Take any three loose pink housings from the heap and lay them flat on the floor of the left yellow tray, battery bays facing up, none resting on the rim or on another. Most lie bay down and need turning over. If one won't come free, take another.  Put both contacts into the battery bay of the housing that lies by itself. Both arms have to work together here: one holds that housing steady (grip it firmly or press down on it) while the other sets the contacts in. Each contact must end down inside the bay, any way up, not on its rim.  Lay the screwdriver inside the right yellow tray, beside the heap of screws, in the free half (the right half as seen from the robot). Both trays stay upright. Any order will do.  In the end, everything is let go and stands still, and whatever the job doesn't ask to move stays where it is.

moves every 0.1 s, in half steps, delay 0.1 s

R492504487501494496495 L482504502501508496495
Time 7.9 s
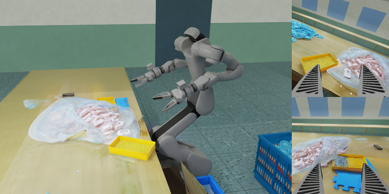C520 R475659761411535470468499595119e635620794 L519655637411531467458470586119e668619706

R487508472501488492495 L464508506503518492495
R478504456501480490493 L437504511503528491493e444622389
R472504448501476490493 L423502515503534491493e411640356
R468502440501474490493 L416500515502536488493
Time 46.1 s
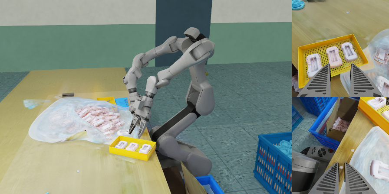C520 R496707661524591467419501442016e498622769 L483692609457584467431494572061e569557609

R500504500 L482488545501556515500
L486492544502556513500e585524471
L486492540501556515500e587534471
L496502535502552513500
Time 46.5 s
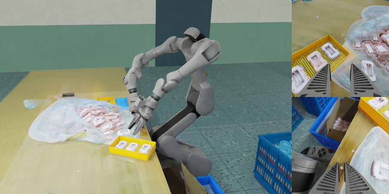C520 R496707661524591467419501442016e498622768 L479691619439579490469489594061e581558605

L494500536502552513500
L487494536501554515500e535524491
L490498535499554515500e524530492
Re494492504 L499508533500552511500
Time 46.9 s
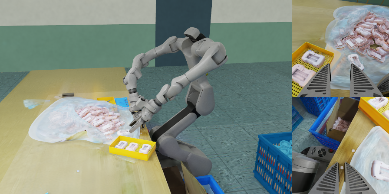C520 R496708661525591467419501442016e498622768 L476691627432571516510488599061e587563603

Re494492504 L500512536500554511500
R496496499 L491506537500556513500
L495510538500556513500e447530505
L497512539498558512500e442540507
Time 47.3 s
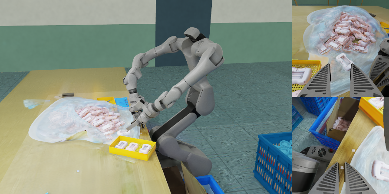C520 R496708661524591467419501442016e498621768 L475690635436566540545490589061e582566603

L507524539499556510500
L504522542499556510500
L499518544500556513500
L499524540498550512500
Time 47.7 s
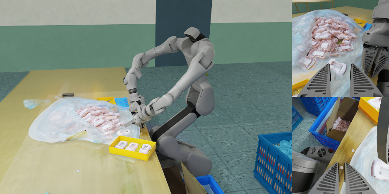C520 R496708661524591467419501442016e498621769 L473691642451560562577497564061e568574606

L502532537499544510500
L502522524501526504500
L502514511500508500500
hold
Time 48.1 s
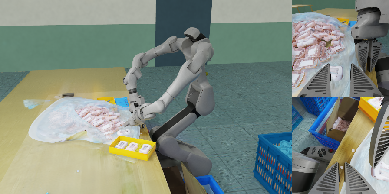C520 R496708661524591467419501442016e498621769 L474695648464559573590502543061e556585613

L496496501
L494496498
L494496498
L496496499
L496498499
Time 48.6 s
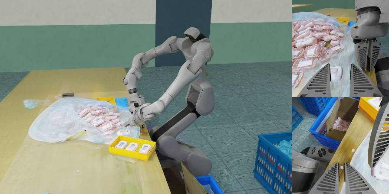C520 R496708661525591467419501442016e498621769 L474695648464559573590502543061e555585613

hold
hold
hold
L500500500500500500460
R500502500 L500500500500500500460
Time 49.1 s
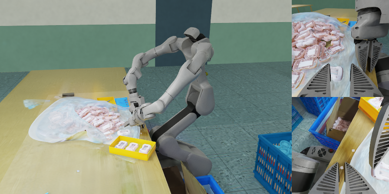C520 R496708661525591467419501442016e498621769 L473695648464559573590502543052e555585613

L500500500500500500460
R500502500 L500500500500500500483
R502504501
R502504501
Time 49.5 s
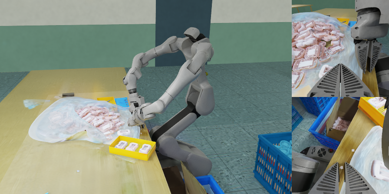C520 R496708661524591467419501442016e498621769 L473695648464559573590502543000e555585613

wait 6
R498502499
hold
R500502500
R500500500
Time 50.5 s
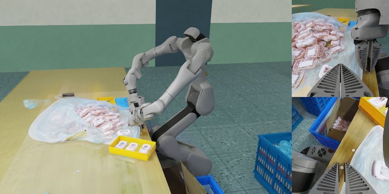C520 R496709661525591467419501442016e498621769 L473695648464559573590502543000e555585613

hold
R500490500
R500490500
R500492500
R500494500
R498494499
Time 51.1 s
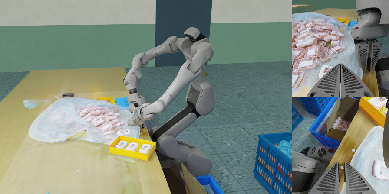C520 R496708661524591467419501442017e498621769 L473695648464559573590502543000e555585613

R498496499
R499496497
R499498497
R498500499
hold
R501500498
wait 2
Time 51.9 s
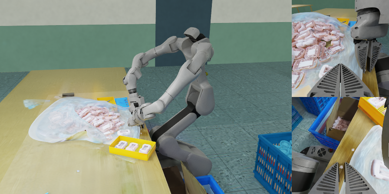C520 R496708661524591467419501442017e498621769 L473695648464559573590502543000e555585613

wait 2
R500498500498502499495
R500498500498502499495
R500500500500500500495
R500500500500500500495
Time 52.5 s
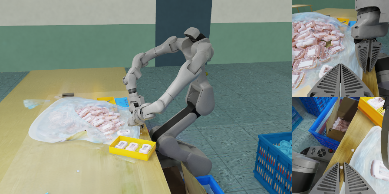C520 R496708661525591466419501442011e498621769 L473695648464559573590502543000e555585613

R500500500500500500495
R499500502500500500495
R499496502
R500490500
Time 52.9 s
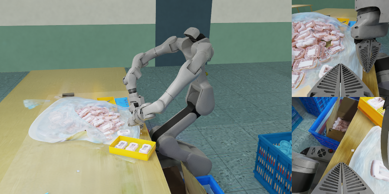C520 R496708661525591466419501442000e498621769 L473695648464559573590502543000e555585613

R500480500
R500472500
R498468499
R498466499
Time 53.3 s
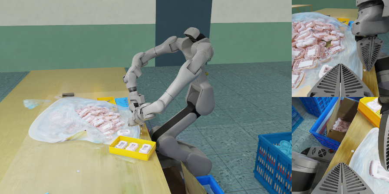C520 R496704661525591467419501442000e497620769 L473695648464559573590502543000e555585613

R498476499
R498488499
hold
hold
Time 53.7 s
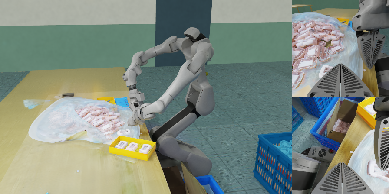C520 R496701661525591467419501442000e496618770 L473695648464559573590502543000e555585613

hold
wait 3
R486490521500500500517
R471480540500500500517
R474484531500500500513
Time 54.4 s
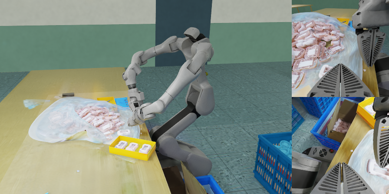C520 R494700664525591467419501442009e495618771 L473695648464559573590502543000e555585613

R490494511
hold
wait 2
R505510491499502502500
R510520484
